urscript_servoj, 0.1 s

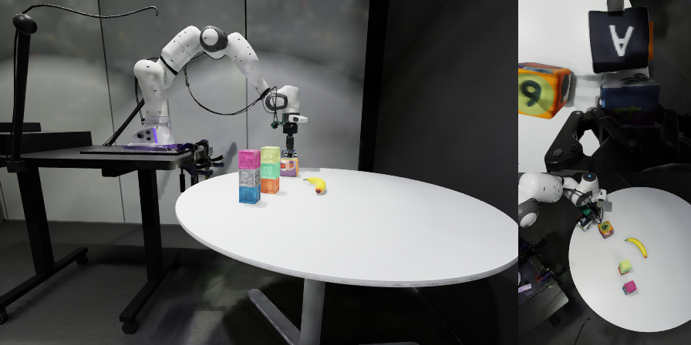R joints 4 50 1 -96 0 144 4, 664 52 77, -1 0 -100, -2 100 0, 71. Camera 582 -1221 245, -6 98 -20, 100 6 0
servoj([0.0648, 0.8777, 0.0166, -1.6688, -0.0073, 2.5171, 0.0723])
rq_move(40)

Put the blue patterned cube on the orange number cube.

servoj([0.0560, 0.6728, 0.0171, -1.7635, -0.0029, 2.3988, 0.0678])
rq_move(164)
